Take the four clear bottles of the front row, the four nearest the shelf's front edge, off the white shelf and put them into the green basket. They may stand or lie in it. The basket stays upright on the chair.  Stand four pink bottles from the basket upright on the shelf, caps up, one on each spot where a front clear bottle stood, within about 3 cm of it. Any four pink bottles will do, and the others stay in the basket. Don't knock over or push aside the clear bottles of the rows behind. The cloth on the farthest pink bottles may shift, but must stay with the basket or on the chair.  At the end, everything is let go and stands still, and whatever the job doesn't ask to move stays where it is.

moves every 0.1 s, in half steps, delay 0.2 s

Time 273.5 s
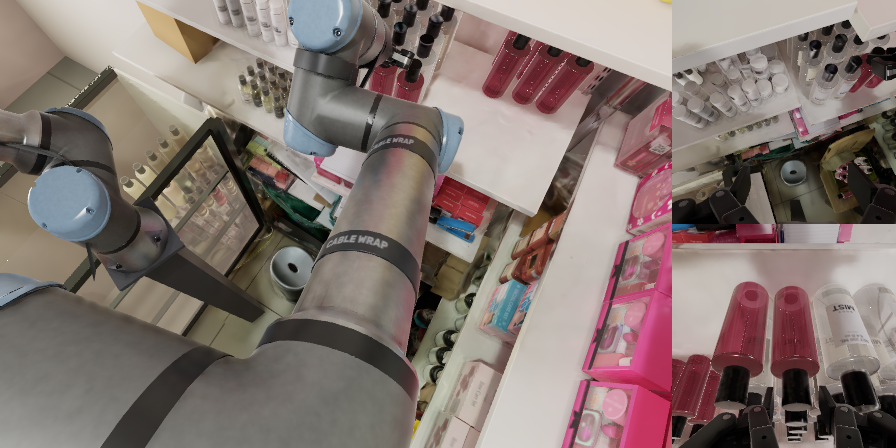C568 R524624384534572560413500549044 L449590384535589529566499425087

R485466476
R485466476
R485464476
R482462473
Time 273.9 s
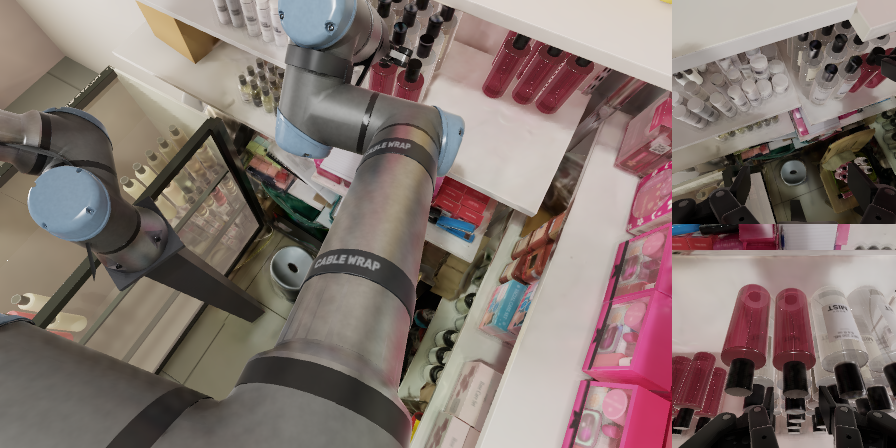C568 R523620381534572560413500549044 L449590384535589529566499425087

R485468479
R487476484
R490484490
R494488494
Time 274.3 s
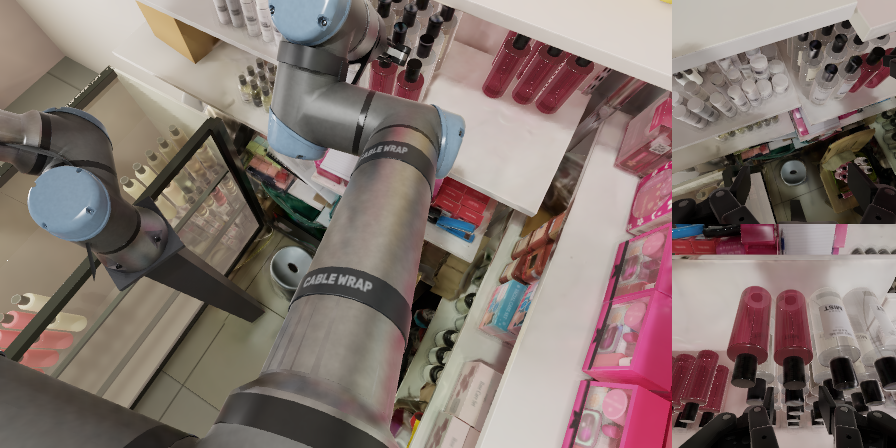C568 R521616378534572560413500549044 L449590384535589529566499425087

R497492497
R499496499
hold
hold
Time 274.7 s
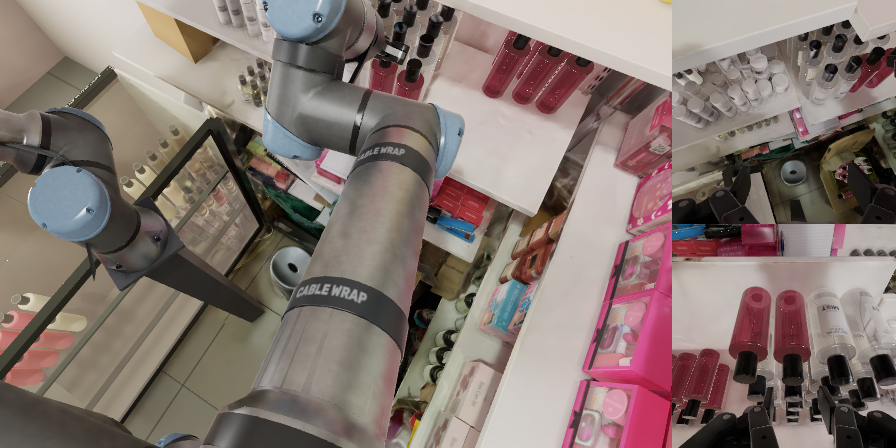C568 R520615377534572561413500549044 L449590384535589529566499425087

hold
hold
hold
hold
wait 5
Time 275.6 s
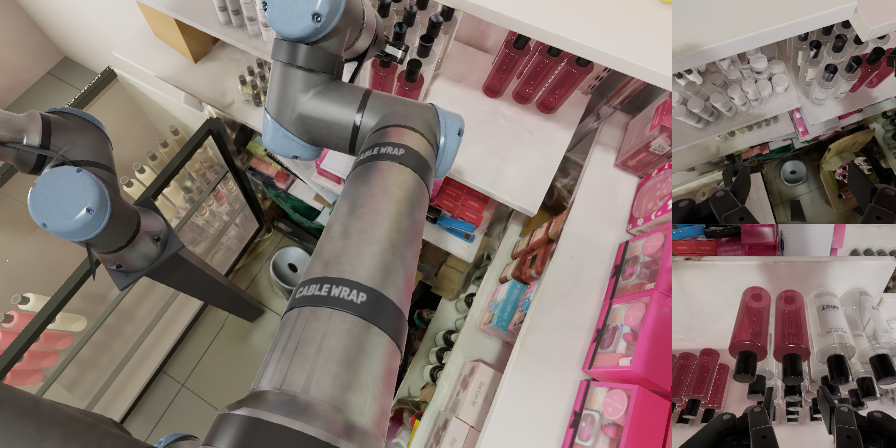C568 R520615377534572561413500549044 L449590384535589529566499425087

hold
R491502508
R484506515
R476510524
R470510529500498500500
R467512532
R466512533
R464512535500496500500
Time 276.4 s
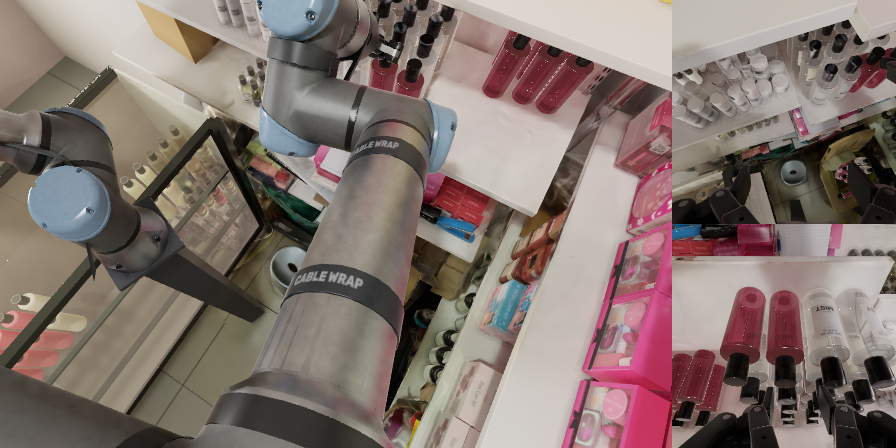C568 R518616380534572560413500549044 L449590384535589529566499425087

R463512533
R470510526
R474512528
R477514531
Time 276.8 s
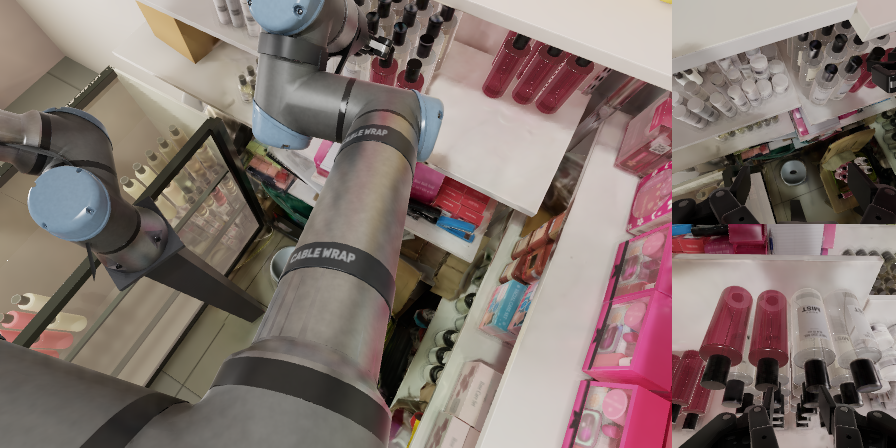C568 R514618384533572561412500548044 L449590384535589529566499425087

R480514528
R487518530
R495524530
R501528533501498499500
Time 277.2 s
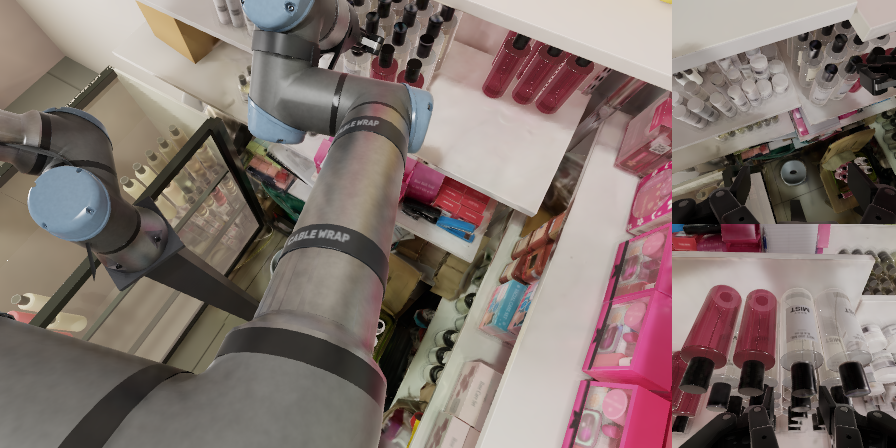C568 R511620387533572561412500548044 L449590384535589529566499425087

R502524525
R505526526
R508526526
R507520521
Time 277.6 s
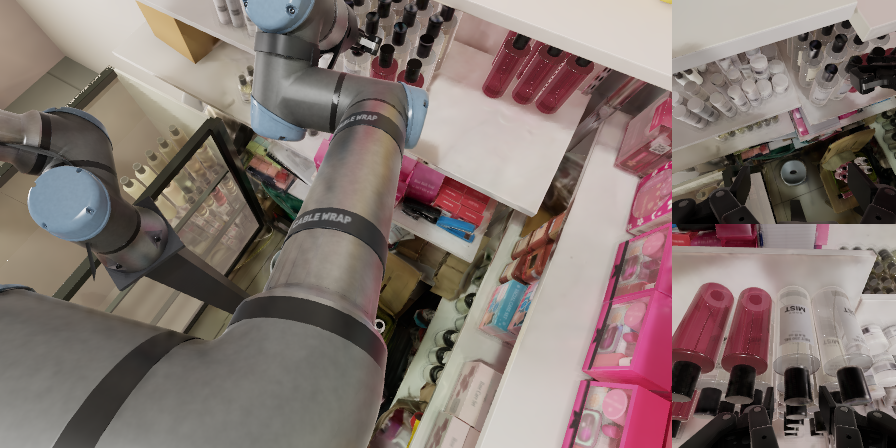C568 R511623390533572561412500547044 L449590384535589529566499425087

R507518518
R508516517
R507512513
R504508510
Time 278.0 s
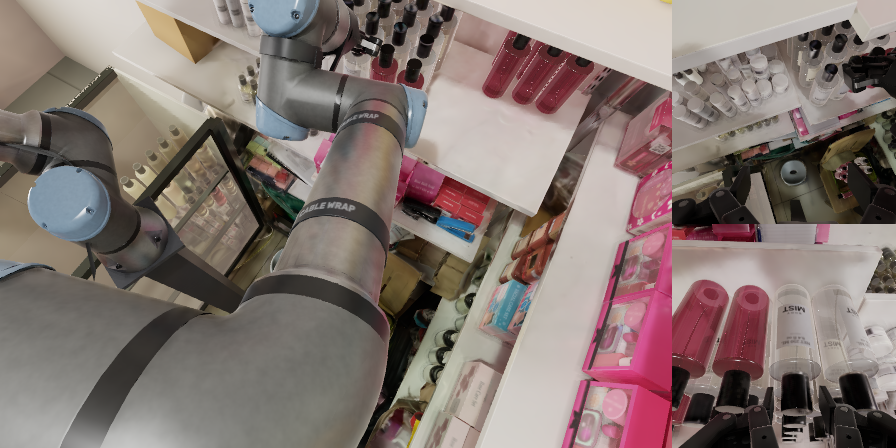C568 R512626393532572562412500547044 L449590384535589529566499425087

R504504507500500500460
R501502504500500500460
R501500501500500500460
hold
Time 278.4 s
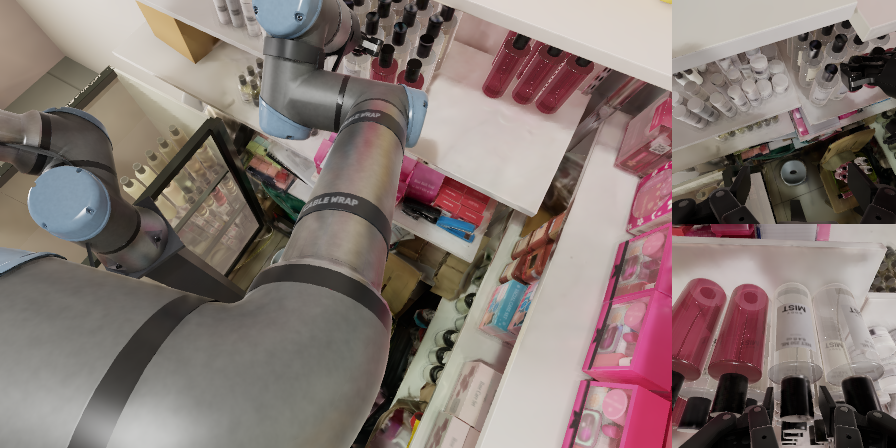C568 R513627394532572562412500547044 L449590384535589529566499425087

R500498500500500500467
R500498500500500500472
R496488493500500500472
R492480486500500500472
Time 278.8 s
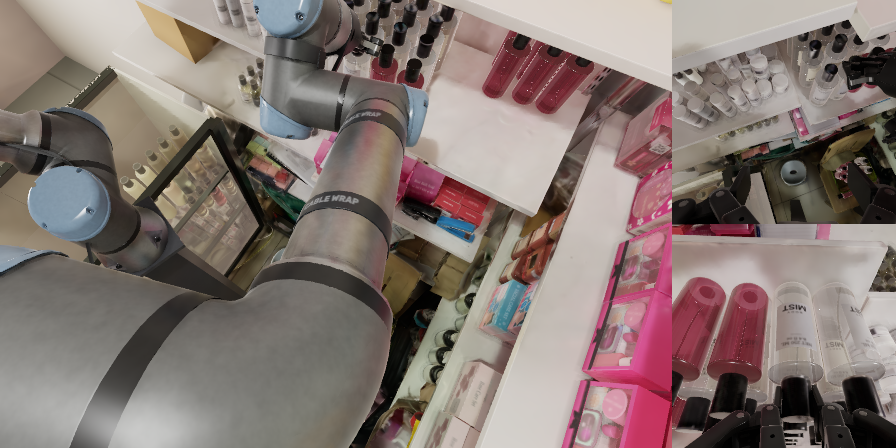C568 R513627394532572562412500547028 L449590384535589529566499425087

R488472479
R485464473
R482462470
R481460469
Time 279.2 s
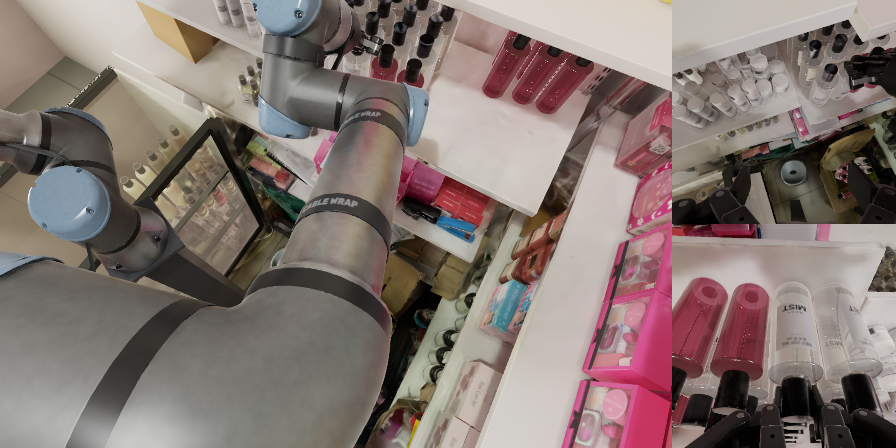C568 R512625393532572561412500547028 L449590384535589529566499425087

R481460469
R483468474
R488478481
R492486489
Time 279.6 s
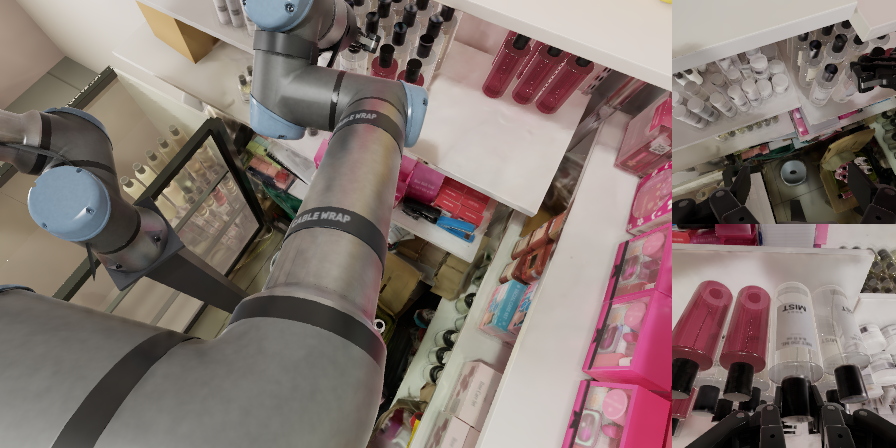C568 R510621389532572561412500547028 L449590384535589529566499425087

R494492491
R496494496
R497496497
hold
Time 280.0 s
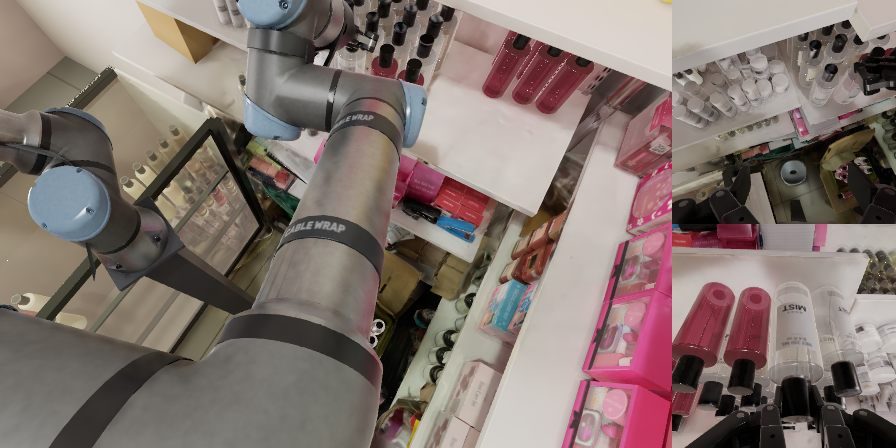C568 R510619388532572561412500547028 L449590384535589529566499425087

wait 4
R499502490
R494502459
R486502414
R477506361500502500490
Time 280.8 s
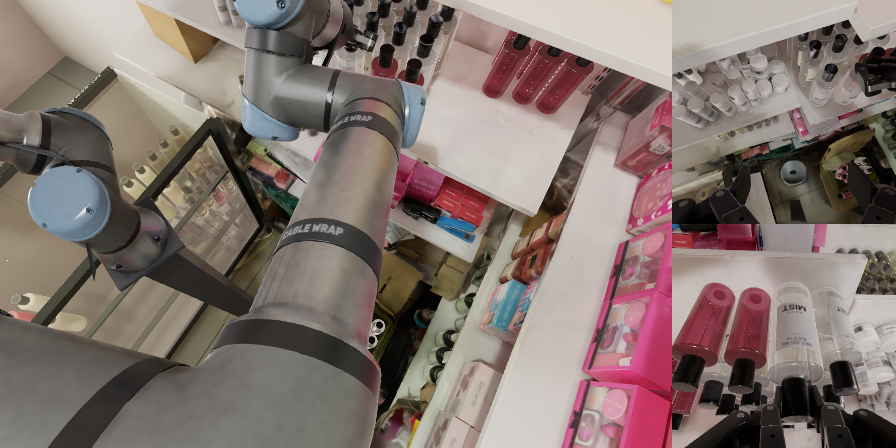C568 R509619387532572561412500547028 L449590384535589529566499425087

R467514314
R462524280500504500490
R458536262
R460546266500506500490
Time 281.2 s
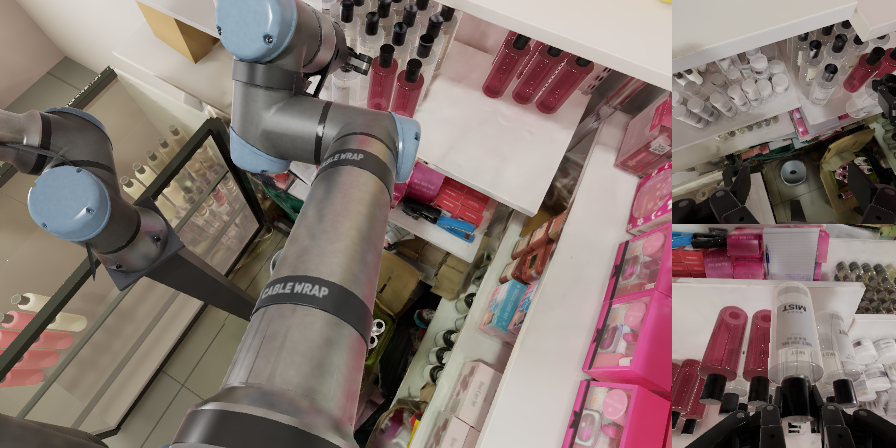C568 R506620370533572561412500547028 L449590384535589529566499425087

R463550290
R470544337
R480532391
R490520435
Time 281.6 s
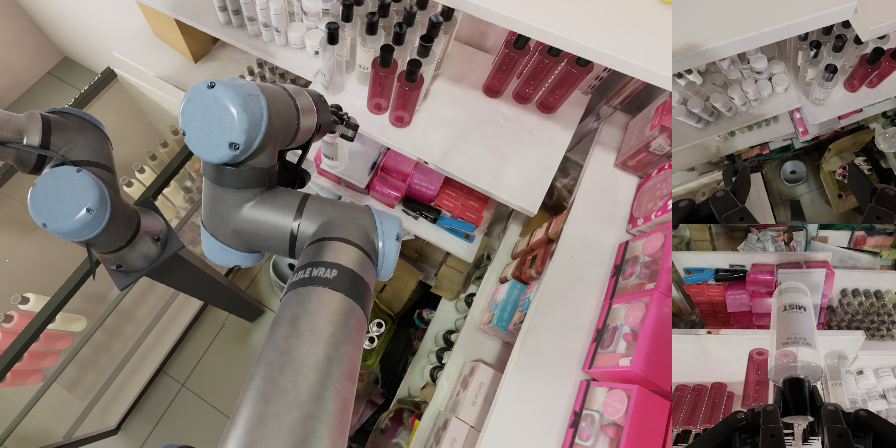C568 R501625343534572561413500549028 L449590384535589529566499425087

R496510467
R499504484
R502502493
hold
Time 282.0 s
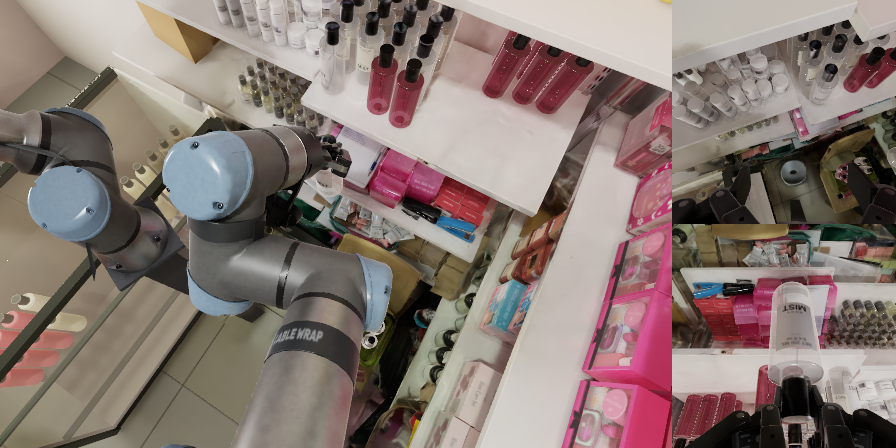C568 R499627335534572560413500549028 L449590384535589529566499425087

hold
hold
hold
R501504504
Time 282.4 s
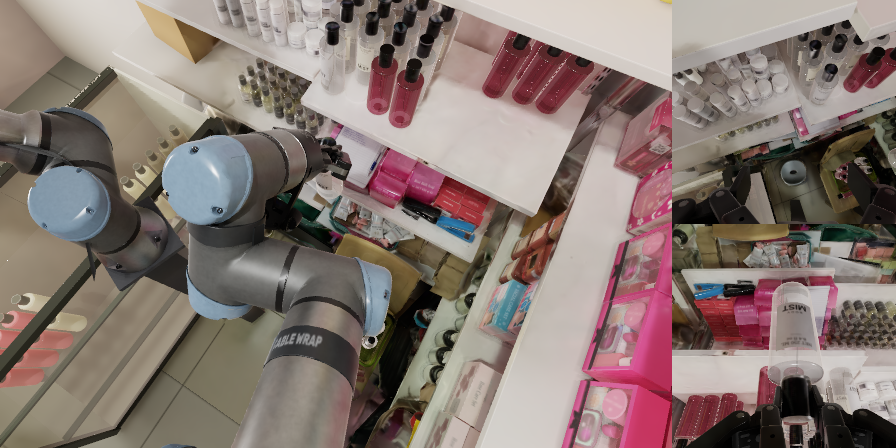C568 R499628335534572560413500549028 L449590384535589529566499425087

R507518510499504501490
R514540520497510506490
R522568531494518508490
R530598543493528513490
R539632551491536514490
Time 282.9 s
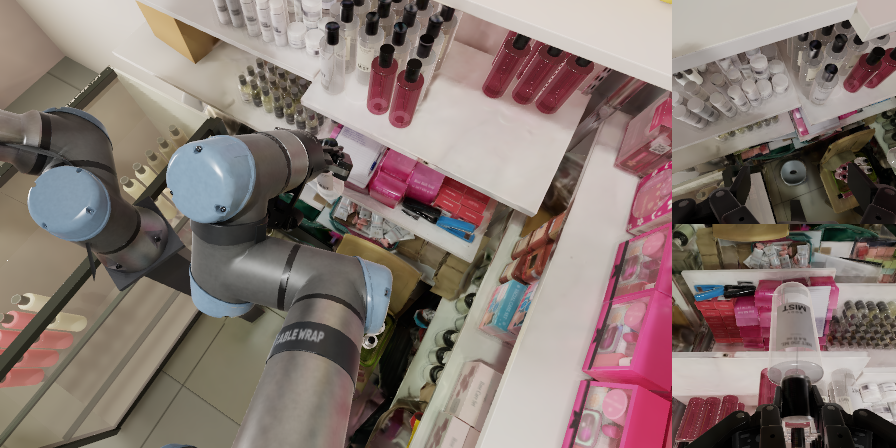C568 R500630336535573559414499552028 L449590384535589529566499425087

R543664556490542515490
R547698557490548515490
R550730552488554517490
R552760542488560514490
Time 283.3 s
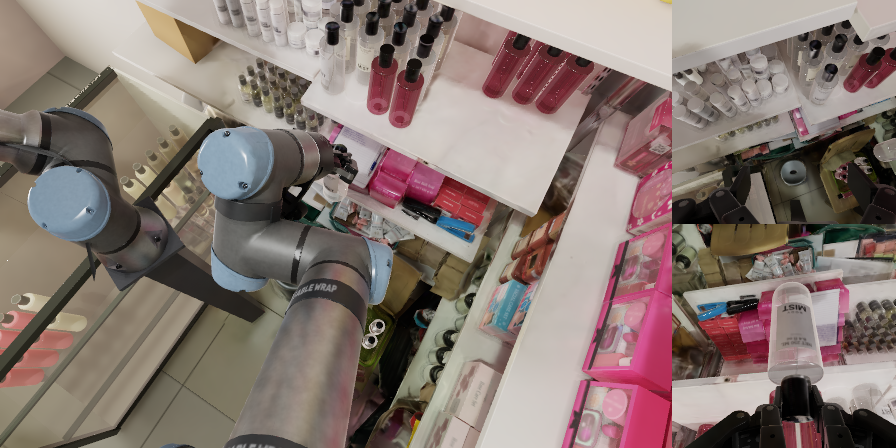C568 R506647342539577550424496564028 L449590384535589529566499425087

R539708529490546510490
R538726516491550508490
R535748502490554507490
R525700498493542504490
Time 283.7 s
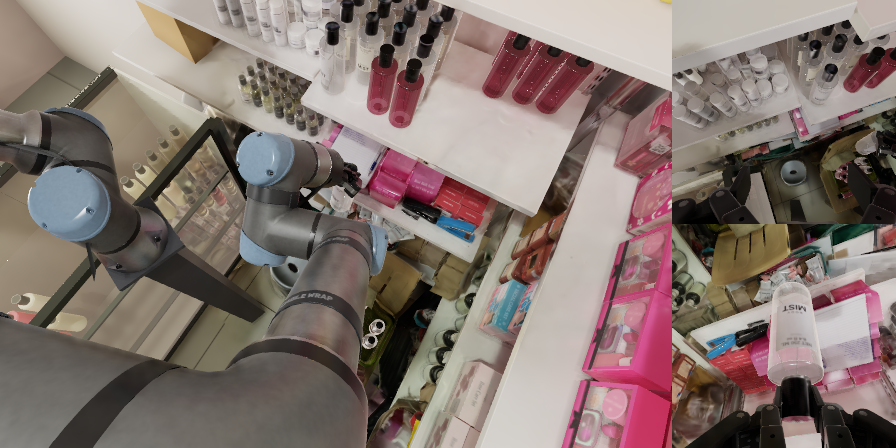C568 R512674347544582537440496580028 L449590384535589529566499425087

R526732481491548503490
R526758461493552501490
R520710464494542500490
R519740442494548497490
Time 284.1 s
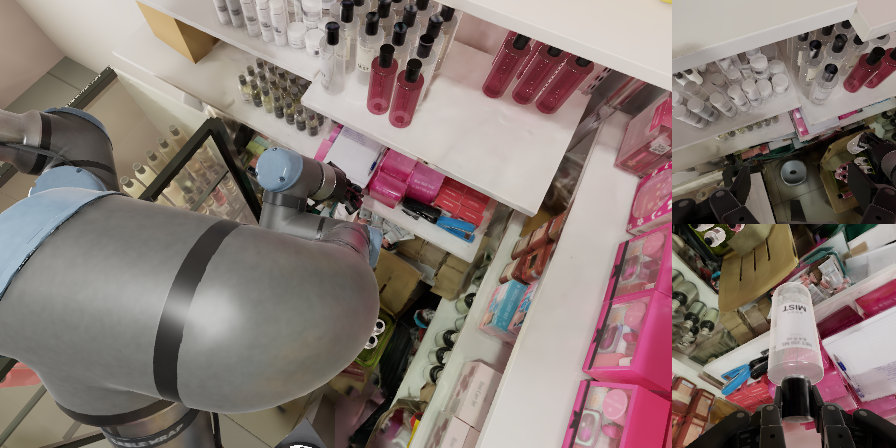C568 R516701346549584525458498591028 L449590384535589529566499425087

R517760420494552494490
R511710431496540496490
R508732405496544493490
R506742383497546489490
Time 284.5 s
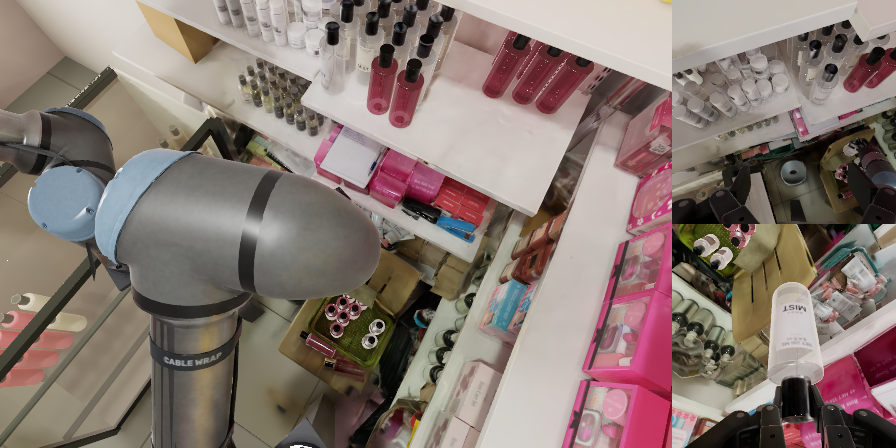C568 R518730339554583512477500597028 L449590384535589529566499425087

R503692400497536491490
R500706377499540487490
R499708359497540486490
R497664383499532487490
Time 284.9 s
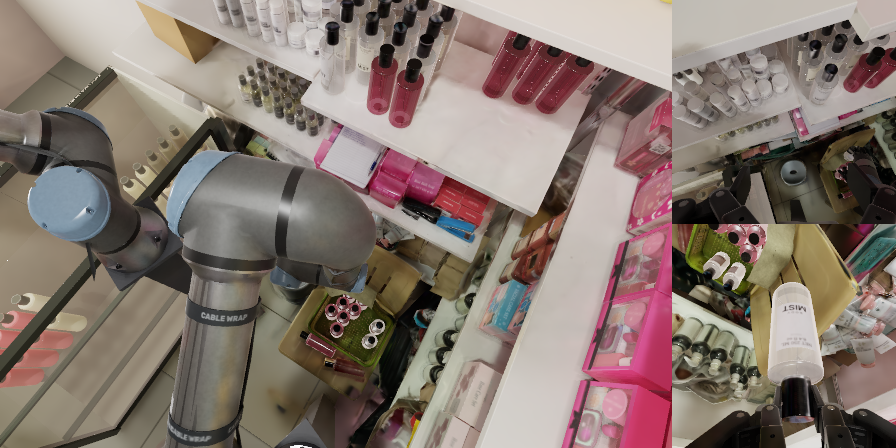C568 R519756327558581502494502600028 L449590384535589529566499425087

R495670366497532486490
R494664356499532484490
R492664343500532483490
R492654340500530483490
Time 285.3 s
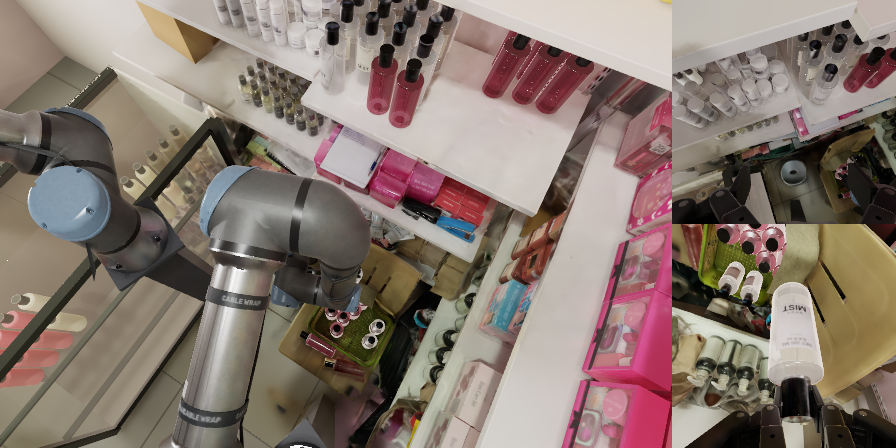C568 R519777311562578493509502600028 L449590384535589529566499425087

R491634350502526484490
R492608371502520487490
R493578404502514490490
R495550438500508494490
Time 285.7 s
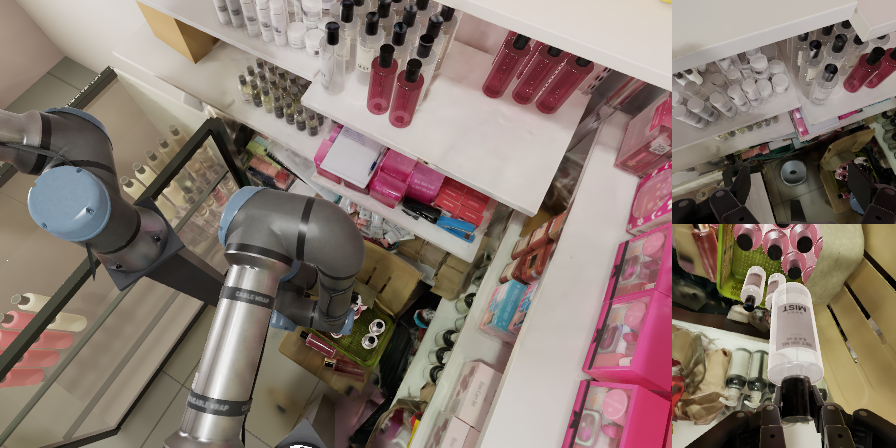C568 R519795293566574485522501598028 L449590384535589529566499425087

R495528463499504496490
R497516480
R496508490
R497506494
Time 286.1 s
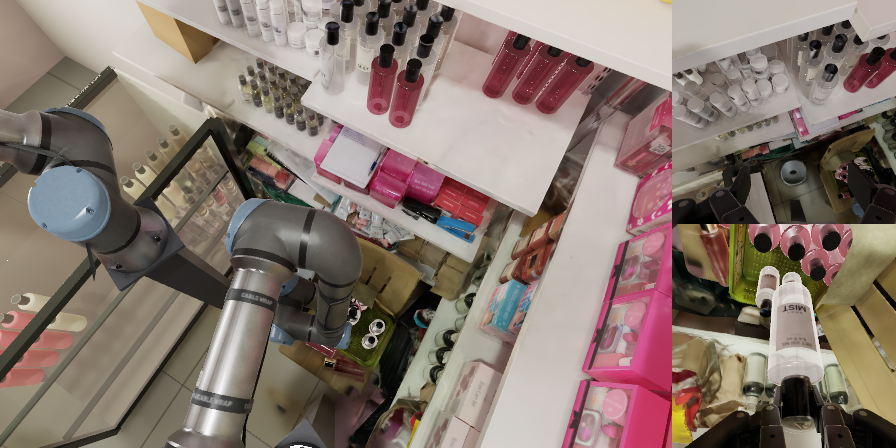C568 R518801286567572483525500597028 L449590384535589529566499425087

R499504496
R497504497
hold
hold
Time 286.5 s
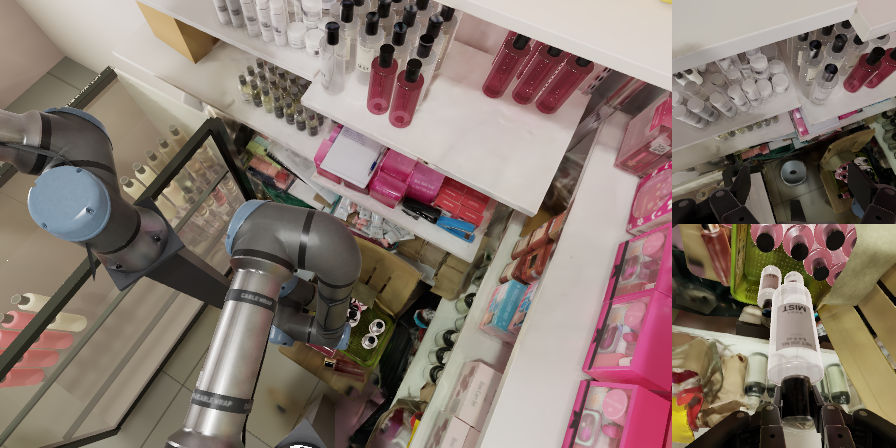C568 R518801285567572482525500597028 L449590384535589529566499425087

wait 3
R509508497501498501490
R516518496501494501490
R521526493501490501490
R526534492500488500490
R527536490500486500490
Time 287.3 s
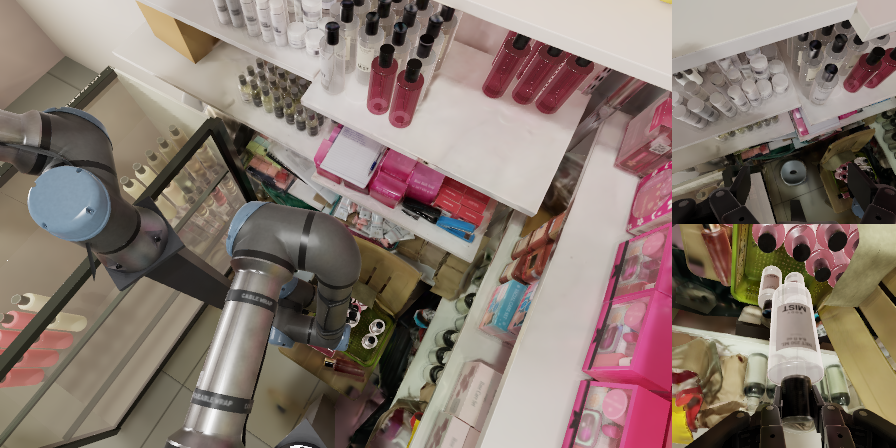C568 R519803285567572484523500597028 L449590384535589529566499425087

R528538489500486500490
R530538488500486500490
R530538488500486500490
R524532490500490500490
